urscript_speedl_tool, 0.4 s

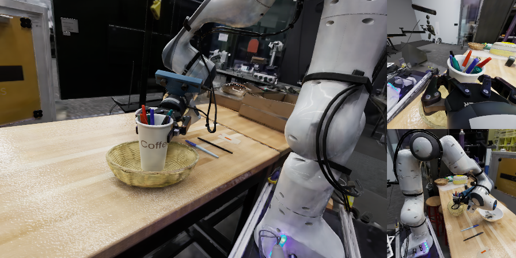R -65 229 497, -24 25 -94, -97 1 25, 81. Camera 350, 6 37 93, 99 -16 0

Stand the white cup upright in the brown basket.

speedl(in_tool([0.000, 0.001, 0.001, 0.00, 0.00, 0.00]), a=5)
rq_move(21)
